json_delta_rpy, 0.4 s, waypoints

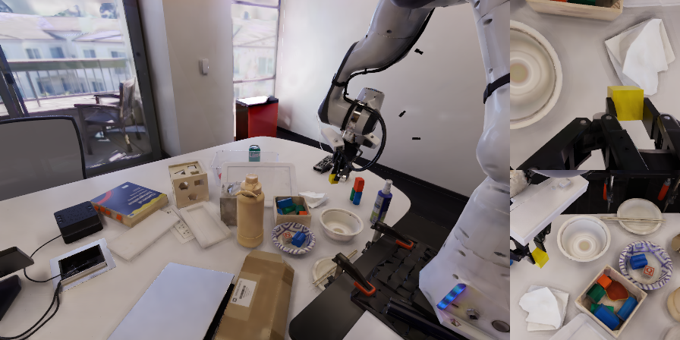R 462 -285 166, 18 6 -98, 81 -57 11, 29. Camera 38 530 647, 65 -59 -48, -66 -75 2

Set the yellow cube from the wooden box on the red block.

{"arm": {"position": {"x": -26.4, "y": -101.6, "z": 10.3}, "rotation": {"roll": -2.0, "pitch": 0.1, "yaw": 1.7}, "grip": 0.00}}
